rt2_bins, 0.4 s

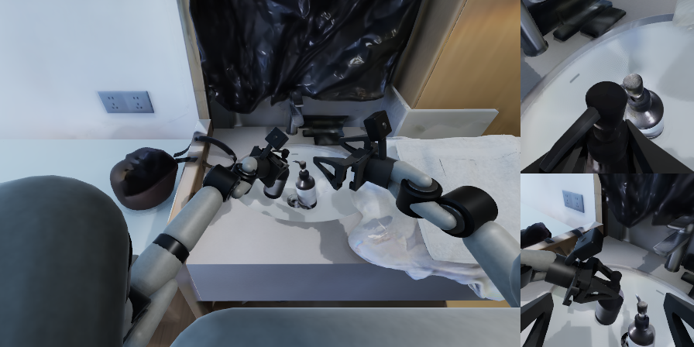R 490 -96 178, 71 68 -18, 69 -72 0, 90. L 602 -6 37, 61 -66 -45, -77 -63 -12, 29. Base. Camera 65 59 538, 70 0 -71, 0 -100 0

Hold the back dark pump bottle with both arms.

0 128 128 128 128 128 128 0 106 147 188 94 129 114 255 128 128 128
